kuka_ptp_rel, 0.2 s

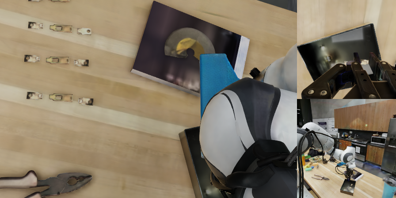R joints -11 -12 -2 -143 -1 127 84, 416 -102 64, -8 1 -100, 99 -13 -8, 22. Camera 297 206 695, 27 -27 -92, -7 -96 26

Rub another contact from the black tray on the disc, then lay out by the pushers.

PTP_REL {A1 -1.93, A2 0.35, A3 -1.03, A4 -2.97, A5 -0.62, A6 3.47, A7 -1.27}
GRIP(22.6)
